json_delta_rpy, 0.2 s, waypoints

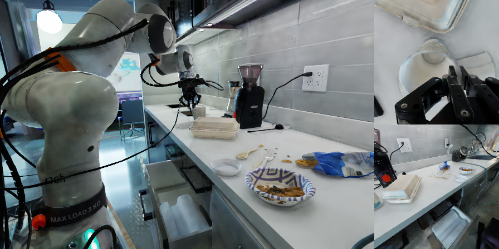R 639 437 102, 12 -5 -99, -86 49 -13, 7. Camera -13 -449 290, 55 80 -24, 82 -58 -4

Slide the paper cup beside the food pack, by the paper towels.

{"arm": {"position": {"x": -32.1, "y": -11.8, "z": 0.0}, "rotation": {"roll": -1.5, "pitch": -0.3, "yaw": 13.0}}}
